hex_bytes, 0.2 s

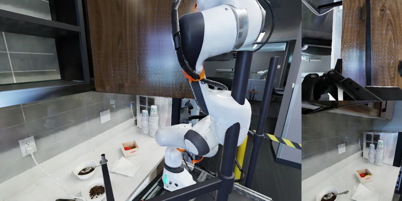R 185 -19 616, 12 47 87, -99 0 14, 84. Camera 771, 0 25 97, 100 0 0

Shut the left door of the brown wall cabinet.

7FD807802800800800000
